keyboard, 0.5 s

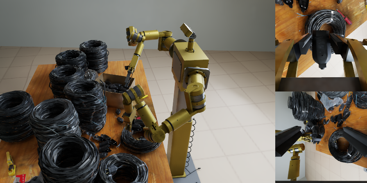R -84 917 1410, -32 60 -73, -5 76 65, 91. L -36 1091 1183, 6 92 40, 40 -39 83, 44. Camera 1326, 0 56 83, 100 0 0

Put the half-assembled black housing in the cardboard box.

L> a61 r61 w76 i7 q11 l3 x13
